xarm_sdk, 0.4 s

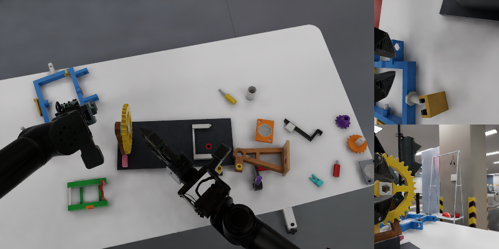R 516 24 147, 82 58 0, 0 0 -100, 21. L 656 195 58, 56 8 -83, -20 98 -4, 22. Camera 149 -28 1099, 36 -7 -93, -18 -98 0
right.set_servo_cartesian([516.1, 24.5, 146.7, -90.1, 0.3, -54.9])
right.set_gripper_position(183)
left.set_servo_cartesian([656.4, 194.5, 58.2, -177.2, 34.1, -166.9])
left.set_gripper_position(195)

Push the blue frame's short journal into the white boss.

right.set_servo_cartesian([515.9, 24.3, 146.6, -90.2, 0.3, -55.0])
right.set_gripper_position(186)
left.set_servo_cartesian([670.3, 197.8, 39.0, -177.5, 34.1, -166.8])
left.set_gripper_position(196)
